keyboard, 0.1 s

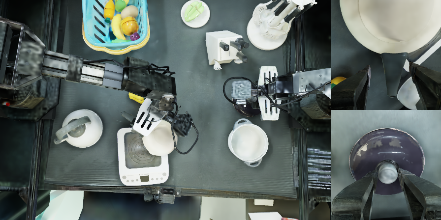R 284 671 106, -10 100 1, 3 -1 100, 26. L -73 651 32, -33 90 -30, -42 -42 -80, 53. Camera 706, 0 99 10, 100 0 0

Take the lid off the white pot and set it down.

R> x14 L> x1
